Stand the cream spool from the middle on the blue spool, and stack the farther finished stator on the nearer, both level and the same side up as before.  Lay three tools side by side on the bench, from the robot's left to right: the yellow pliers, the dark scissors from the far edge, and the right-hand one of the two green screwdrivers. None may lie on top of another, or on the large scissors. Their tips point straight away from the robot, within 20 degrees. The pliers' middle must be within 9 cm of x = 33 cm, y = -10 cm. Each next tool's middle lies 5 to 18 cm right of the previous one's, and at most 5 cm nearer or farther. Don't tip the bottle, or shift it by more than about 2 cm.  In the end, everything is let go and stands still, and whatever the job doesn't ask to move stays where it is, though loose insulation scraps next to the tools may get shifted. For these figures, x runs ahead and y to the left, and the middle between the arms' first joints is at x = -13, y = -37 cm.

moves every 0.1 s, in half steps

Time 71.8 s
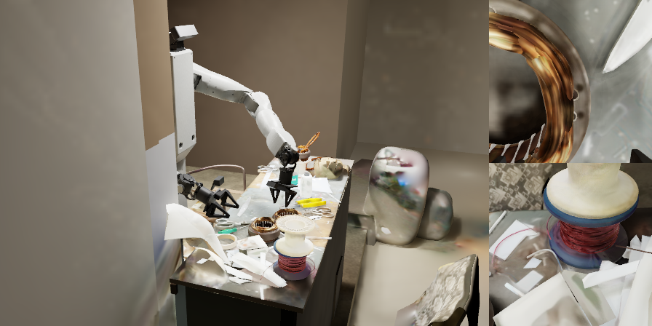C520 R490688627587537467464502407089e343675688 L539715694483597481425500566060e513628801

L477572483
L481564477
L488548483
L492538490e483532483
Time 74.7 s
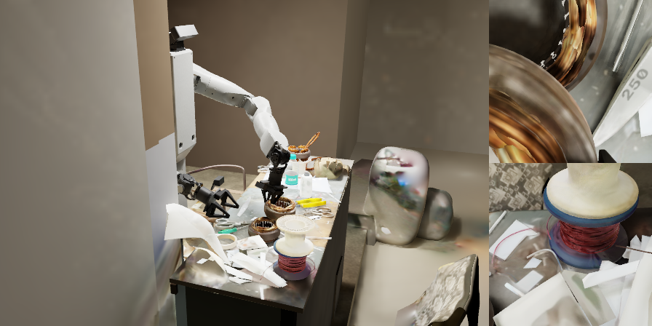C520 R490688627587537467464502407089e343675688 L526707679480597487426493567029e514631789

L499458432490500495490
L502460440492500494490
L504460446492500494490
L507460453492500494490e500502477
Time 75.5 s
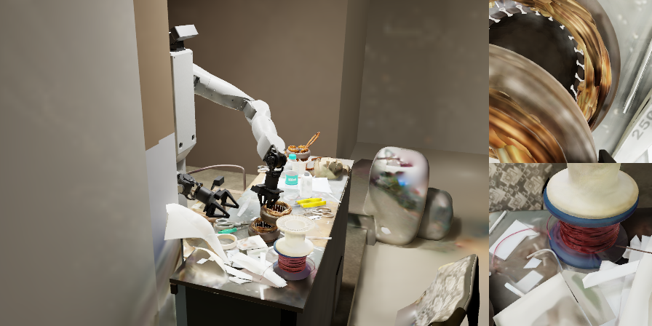C520 R490688627587537467464502407089e343675688 L521708671480597487426494566029e513634783

L509458454490500495490
L511458460490500495490
L516458467492500494490
L517456471492500496490
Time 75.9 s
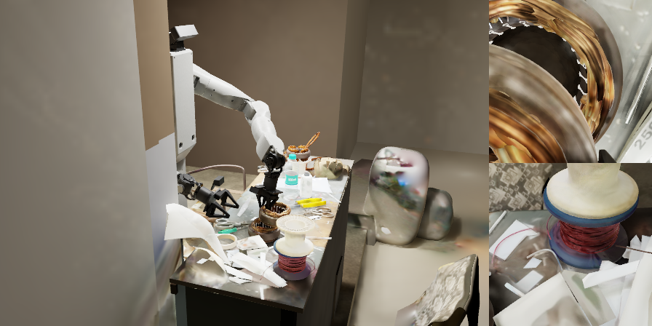C520 R490688627587537467464502407089e343675688 L520708669480597487426494567029e513635781

L517456471492500494490
L517456471492500494490
L517456471492500494490
L516460473492500496490
L512468479492500496490
L505484490
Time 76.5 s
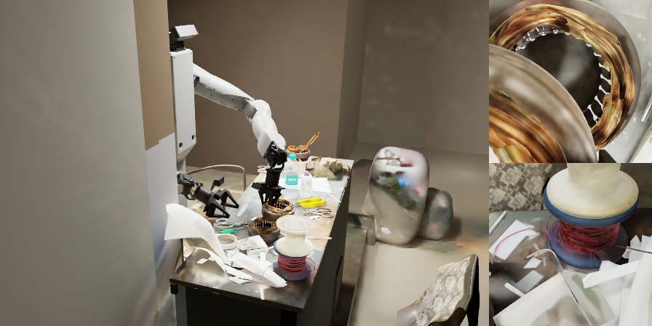C520 R490688627587537467464502407089e343675688 L523702665483597482425499566029e513633780

hold
L496508506
L499508504
L501504502
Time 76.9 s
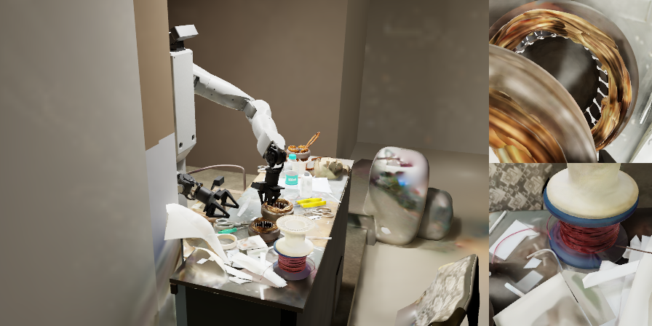C520 R490688627587537467464502407089e343675688 L522702665482597483426498567029e513633780

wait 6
L492500501
L482500504
L466498506
L451498507
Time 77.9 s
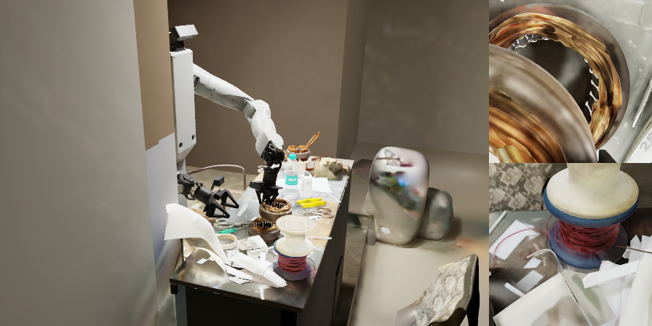C520 R490688627587537467464502407089e343675688 L519702666483597482425499566029e513634782

L443500508
L441504508
L452516509
L465524508
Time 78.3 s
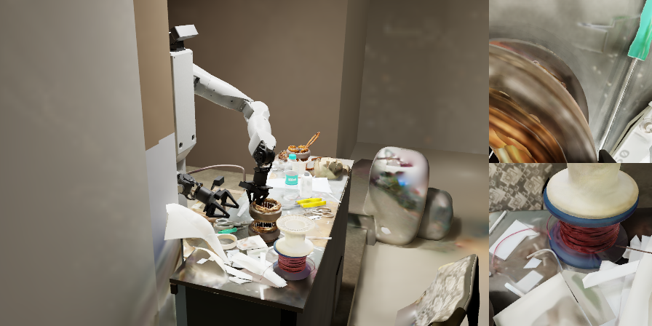C520 R490688627587537467464502407089e343675688 L509703667481597482425498567029e511636784

L480532505
L491530503
L496526501
L497522499
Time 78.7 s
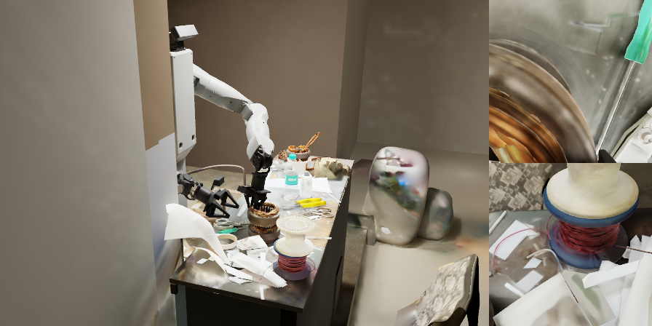C520 R490688627587537467464502407089e343675688 L508708668482597482425498566029e510638785

L494514496
L491518499
L490524501
L488526502
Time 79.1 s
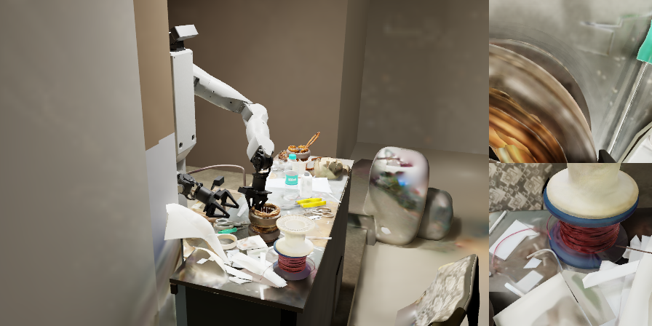C520 R490688627587537467464502407089e343675688 L510709667484597481425500566029e510639784

L487528505
L484526508505502502531
L484526510506500504531e487518498
L483524510506500504528e487518500
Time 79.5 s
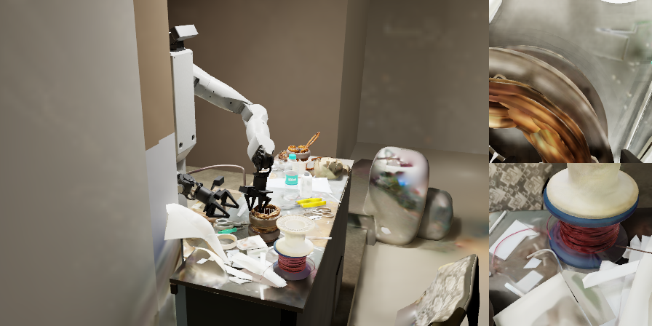C520 R490688627587537467464502407089e343675688 L512706664485596478425504566054e509639783

L476534521508500506509
L473542527508500506500
L474546528510500505500
L478534523508500506500
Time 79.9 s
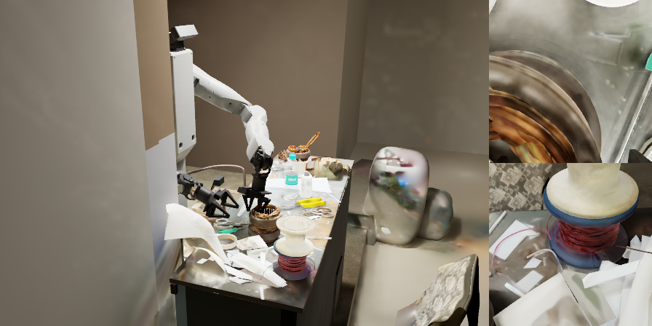C520 R490688627587537467464502407089e343675688 L509709665483596480426501567058e509641783

L491514512
L501504504
hold
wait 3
L503488503
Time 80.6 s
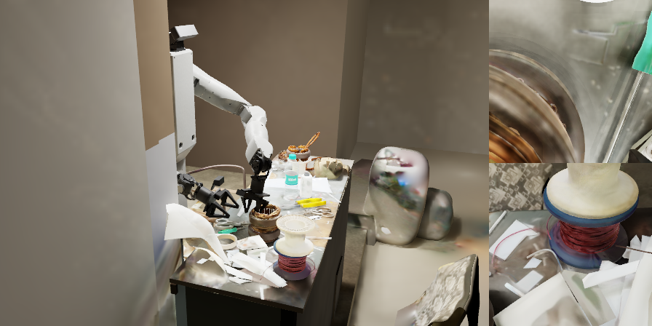C520 R490688627587537467464502407089e343675688 L507711667482597482426499567058e508641783

L504476505
L510450509
L515428512
L513408519496504495500
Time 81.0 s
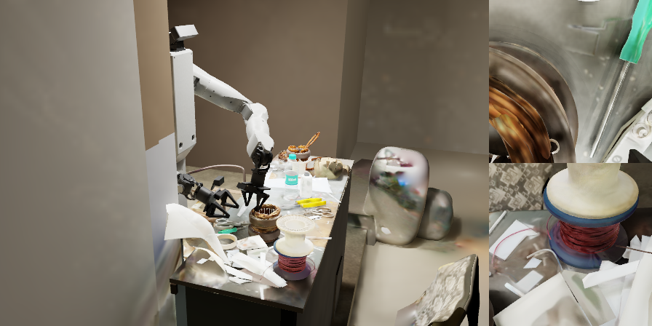C520 R490688627587537467464502407089e343675688 L508702668482597482426499567058e510637785

L504400522495508493500
L467440520496516489479
L443480512495518487479
L429502508493518487488e486516515
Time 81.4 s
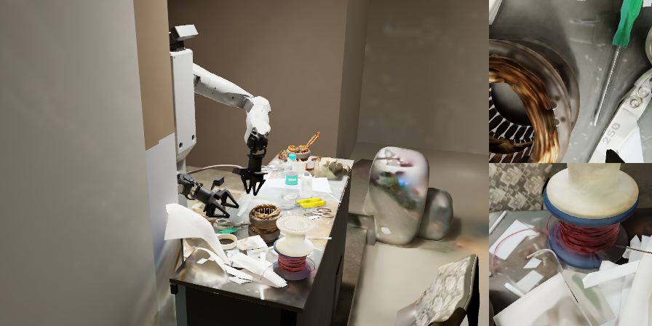C520 R490688627587537467464502407089e343675688 L505690670489597479432509573036e513632790

L417530511497522492500e483528506
L425542503499524492500
L435544498499522492500
L459522491498514494500
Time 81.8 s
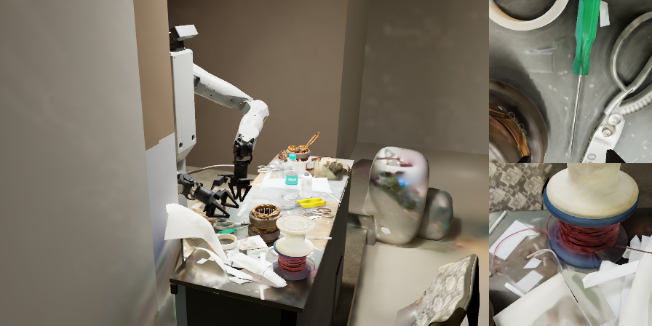C520 R490688627587537467464502407089e343675688 L492698673492598481443511581036e511636790

L465520491499512498500
L476524494501510497500e487522488
L476526494503510497500e483526487
L471530497504508501500
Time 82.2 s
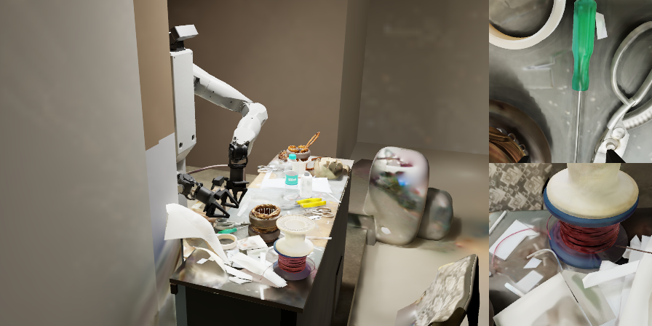C520 R490688627587537467464502407089e343675688 L489701671494598481448513585036e509639788

L474524499503508501500
L484518497501506502500
L490514497500504500500
L489516498502504499500e483522495
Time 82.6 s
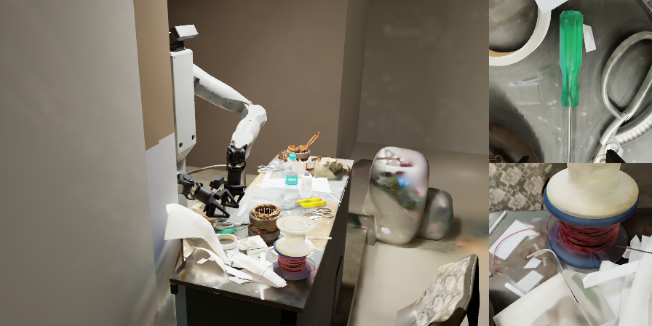C520 R490688627587537467464502407089e343675688 L487705671494598483451512586036e508641787

L484516497502506499500e482524496
L475520501503506501500
L484508497
L494500496
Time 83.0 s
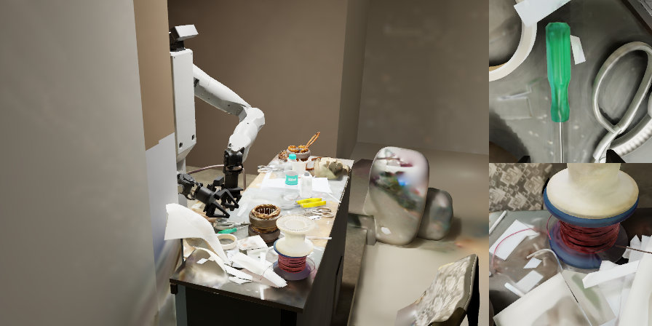C520 R490688627587537467464502407089e343675688 L484707671493599485453511588036e506644786

hold
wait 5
L502528489504498505500
L504554475509498507500
L501558474509498507500
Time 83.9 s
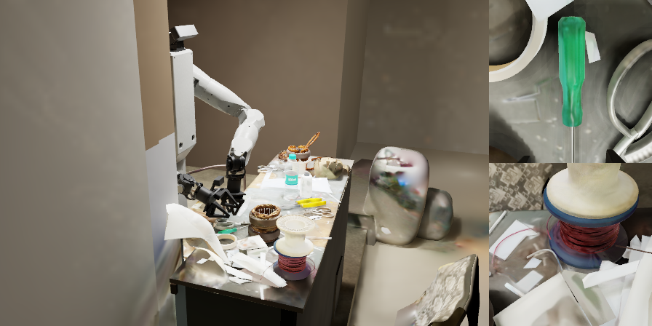C520 R490688627587537467464502407089e343675688 L487713668492599487452508587036e505646782

L490562478506498506500e470538468
L485572486504498505500e462544477
L483566493504498505500
L485554499
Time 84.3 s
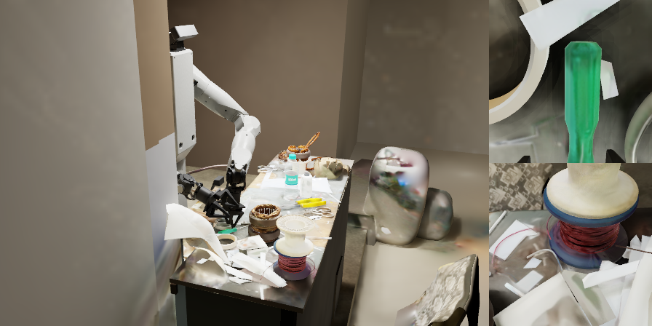C520 R490688627587537467464502407089e343675688 L485724665489599490451504587036e500652777

L489548498
L492538496
L491532499
L492516501501500502463
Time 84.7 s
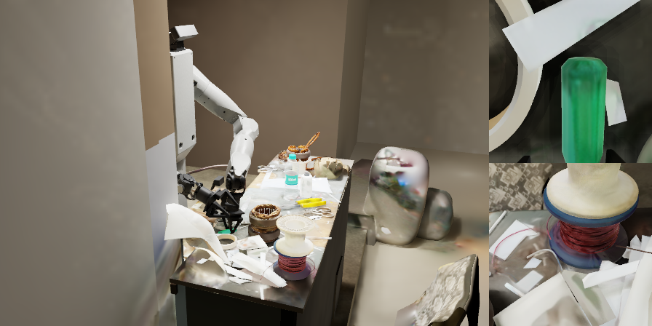C520 R490688627587537467464502407089e343675688 L484730664489599490451503587030e498654776

L496508499500500500463e487512500
L496504501500500500476e490510501
L491508505501500502479
L495504504501500502479
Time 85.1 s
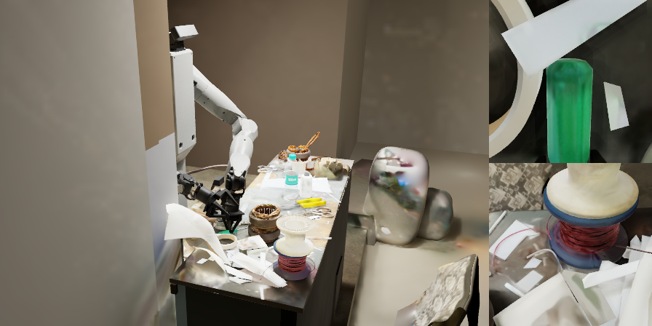C520 R490688627587537467464502407089e343675688 L484730664489599490452504587021e497655776

L497504503500500500479
L498458511
L497412520
L498428518
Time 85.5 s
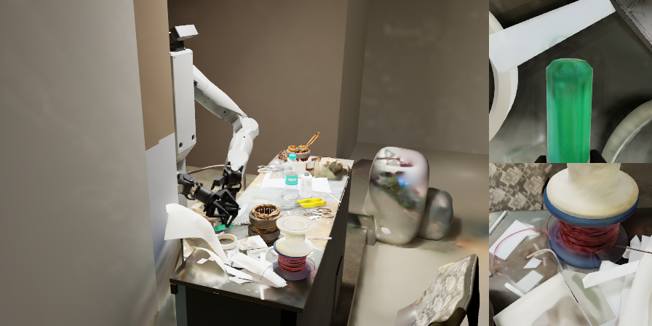C520 R490688627587537467464502407089e343675688 L480723667487599491453502588021e498653778

L520466503
L517496500
L506502504
L501502504
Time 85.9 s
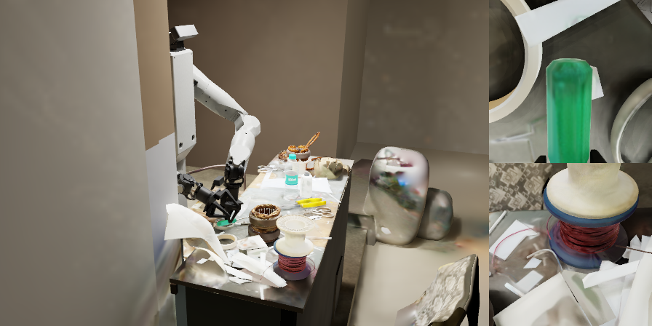C520 R490688627587537467464502407089e343675688 L483719666489599489452504588021e500651779

hold
hold
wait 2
L498502530502512499490
L496504559502526499490
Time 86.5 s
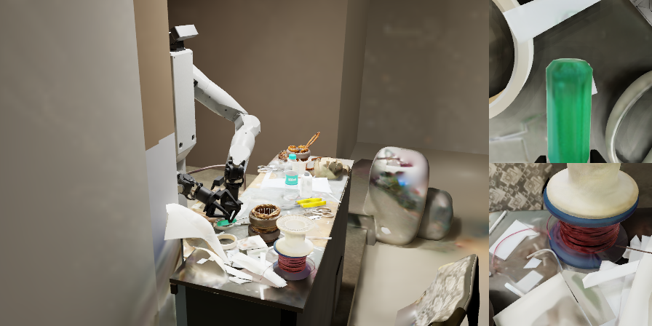C520 R490688627587537467464502407089e343675688 L482720669488599490457504590021e500651781

L498504565502526499490
L518502562500524500490
L527504563500528500490e501486557
L529500551499522498490e499492549
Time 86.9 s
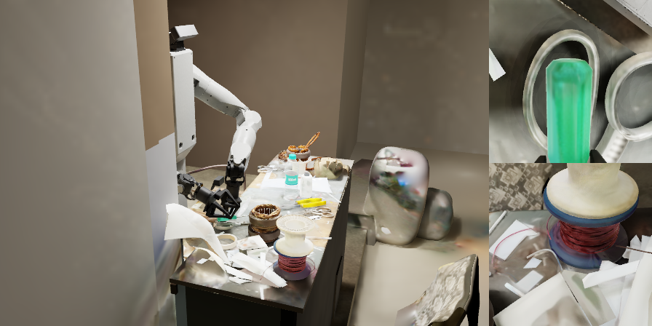C520 R490688627587537467464502407089e343675688 L484722682487599494475503597021e502647791

L533504556501522497490
L530506561501530502490
L528500547500524500490
L543496548499524498490e500486542
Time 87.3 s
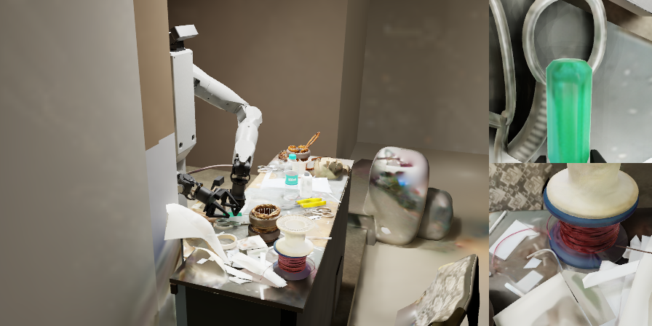C520 R490688627587537467464502407089e343675688 L489724693486599497492502600021e503644800

L542494551500532500490e497486544
L527494535500522500490
L524502538500520500490
L522504537500528500490
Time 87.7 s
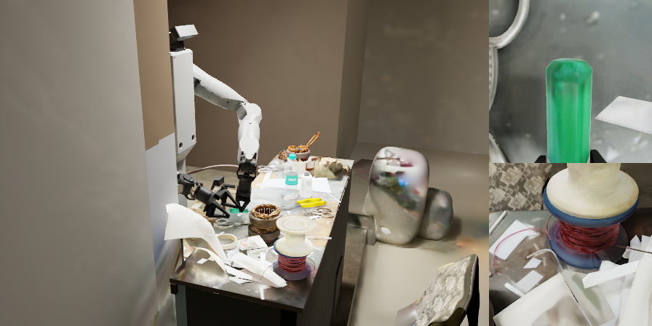C520 R490688627587537467464502407089e343675688 L495723700485599499510502600021e502642806

L522502531500524500490
L524508521499514498490e491504516
L515518514497512499490e485514512
L504524511500512500490
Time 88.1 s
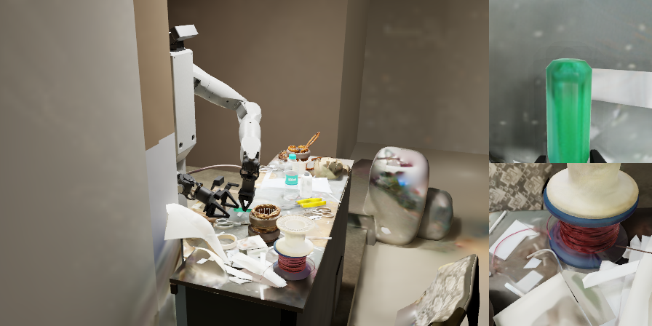C520 R490688627587537467464502407089e343675688 L500725704487599499521503598021e502641808

L497524514501510502490
L500518511501508502490
L503508503
L505508502e488514502
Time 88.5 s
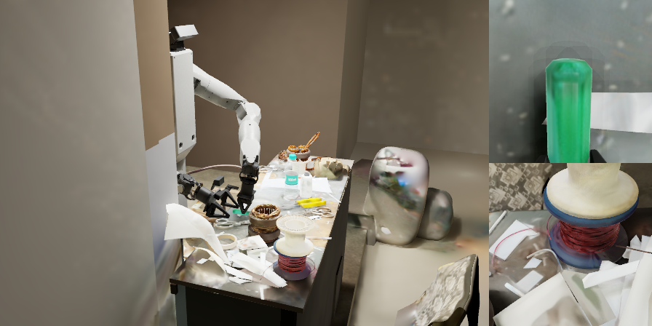C520 R490688627587537467464502407089e343675688 L499728706486599501526502597021e501642809

L502510499e485518501
L496518501501502502490
L494516500
L496510499500502500514
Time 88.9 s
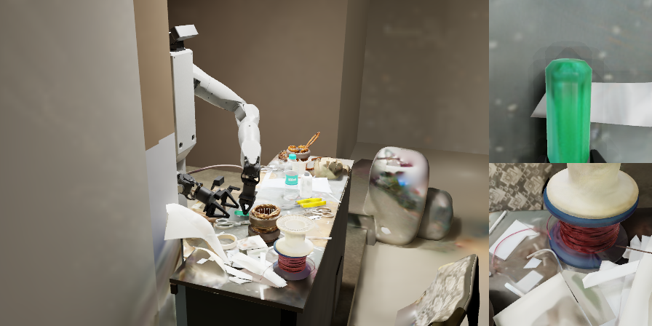C520 R490688627587537467464502407089e343675688 L500730707486599501526502597021e499644809

L497502497498502501514
L497502497500502500513
L497500497
L497500497
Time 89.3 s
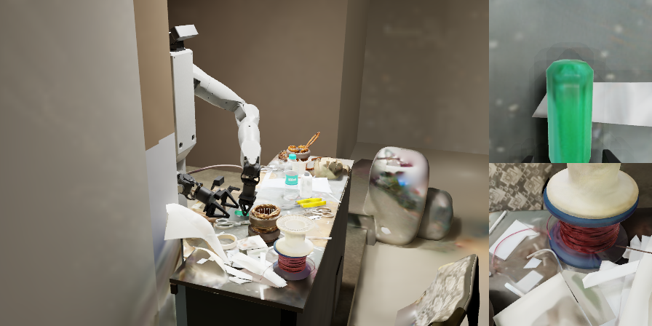C520 R490688627587537467464502407089e343675688 L500730706486599501526503597033e499644809

hold
hold
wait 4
L511462502500496500500
L524426502501492502500
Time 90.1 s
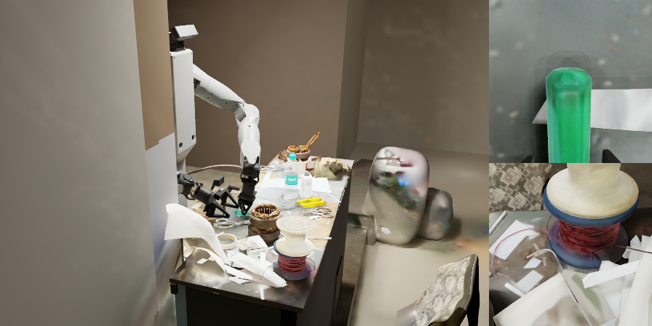C520 R490688627587537467464502407089e343675688 L499728707484599503526501597033e500643809

L548432504501488502500
L586454503501484496500
L589478511503484497500
L579486512503486501500
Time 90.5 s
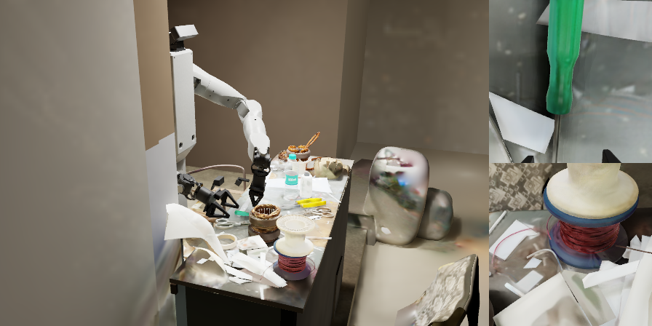C520 R490688627587537467464502407089e343675688 L512719706485599501517502599033e503639809

L578486510503486501500
L578486510504486499500
L579486508504488499508e507496491
L582480505502488499508e509496488
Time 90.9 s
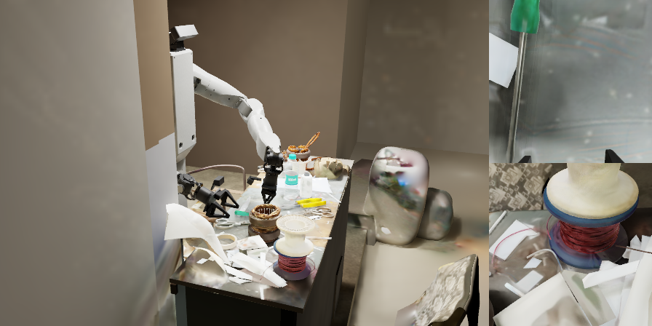C520 R490688627587537467464502407089e343675688 L527717709484599503508498600037e505637808

L577484502500486500505
L571486502500488500506
L573484503502488499505
L573482503503488501500
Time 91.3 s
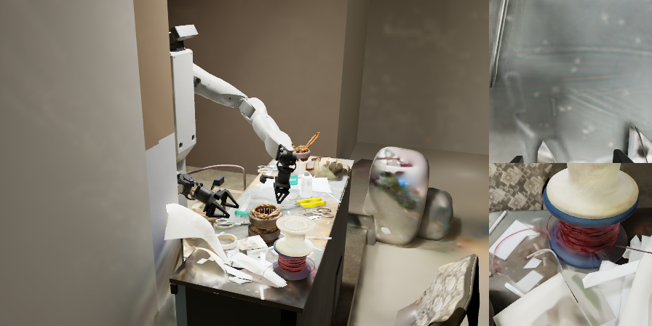C520 R490688627587537467464502407089e343675688 L540716711483598504500496600043e507636805

L579478501502486499500
L580476499500486500500
L575478501500486500500
L575478503502486499500
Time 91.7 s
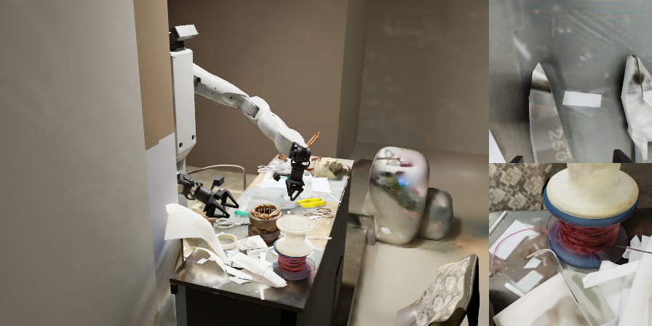C520 R490688627587537467464502407089e343675688 L555713712482598503491495599043e510633800

L575478503502486499500
L570478499502488499500
L547482496500492500500
L537484495500494500500
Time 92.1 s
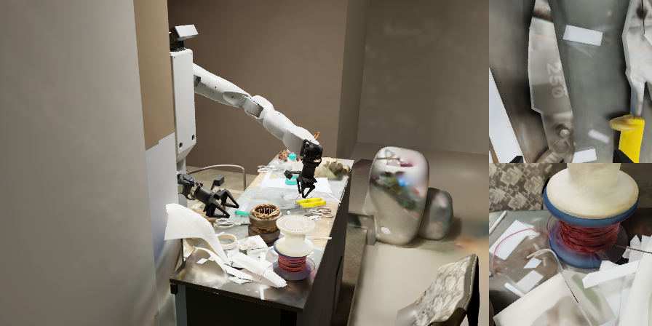C520 R490688627587537467464502407089e343675688 L566710713482598504483493598043e513631795

L535488498500494500500e515480482
L536490500500494500500e515480482
L538482499
L527488499500496500500
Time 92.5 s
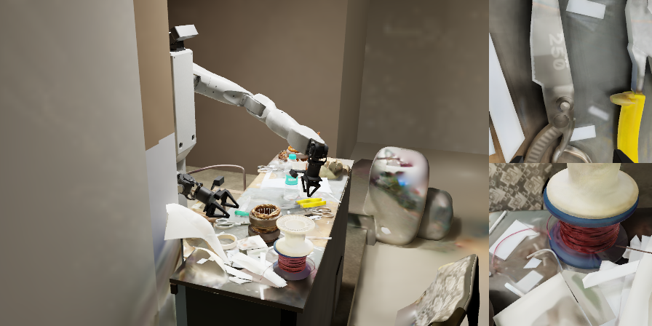C520 R490688627587537467464502407089e343675688 L572709714481598504481492598043e515629792

L520490495
L518492496500496500500
L518492496
L518490498499496498500
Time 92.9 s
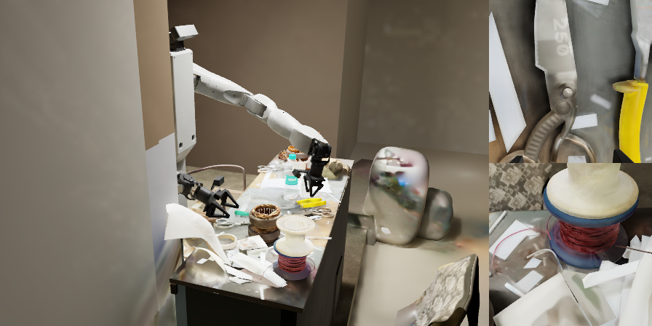C520 R490688627587537467464502407089e343675688 L575708714481598504479492597043e515628790

L516490498e511482494
L512492498e509484497
L511488496
L505494496
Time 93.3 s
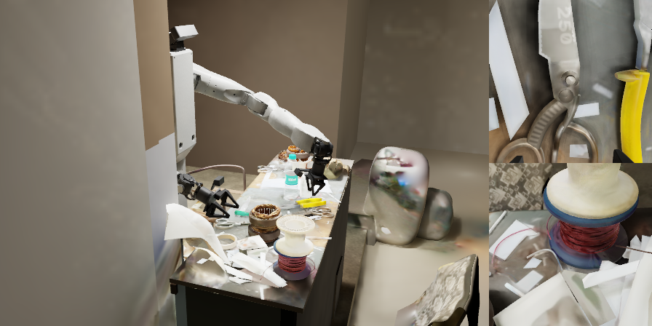C520 R490688627587537467464502407089e343675688 L577707713482598504478492597043e516626789

L504496499
L502498499
hold
L494528496501496496500
L487556494502494489500
L479564495505494490500
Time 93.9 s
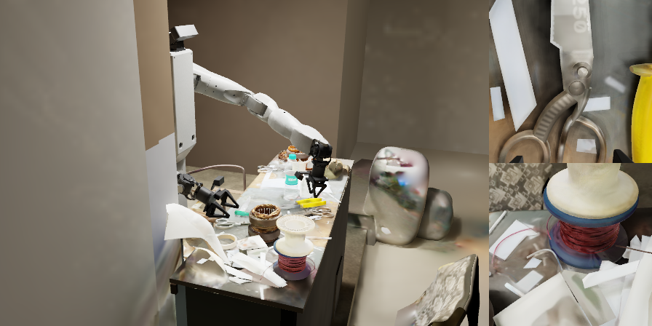C520 R490688627587537467464502407089e343675688 L578711712487599503474494596043e516628789

L473574501505498496500
L478578497501500497500
L486562497
L489552504
